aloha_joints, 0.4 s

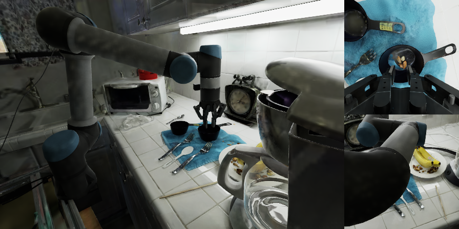R joints -216 -78 98 -110 -90 -102, 530 -215 81, -1 0 -100, 91 -41 -1, 24. Camera 68 -681 402, 48 79 -39, 83 -55 -8
[-3.763, -1.359, 1.713, -1.920, -1.572, -1.774, 0.28]

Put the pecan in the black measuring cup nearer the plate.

[-3.766, -1.369, 1.708, -1.908, -1.572, -1.743, 0.75]
